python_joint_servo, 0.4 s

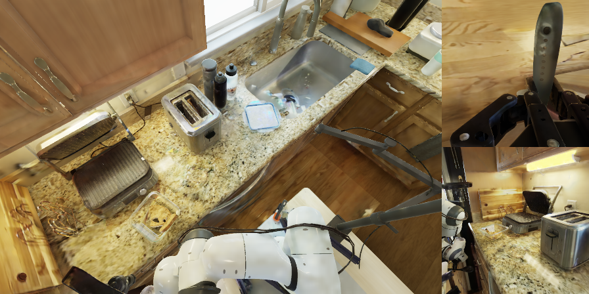R joints 53 86 21 -85 5 174 54, 116 598 -355, -29 25 -92, 12 97 22, 20. Camera 159 199 938, 36 -29 -89, -62 -79 0
arm.servo_j([0.919, 1.504, 0.373, -1.487, 0.079, 3.031, 0.937])
arm.gripper.move(0.020)

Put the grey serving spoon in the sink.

arm.servo_j([0.660, 1.266, 0.525, -1.928, 0.169, 3.204, 0.921])
arm.gripper.move(0.000)
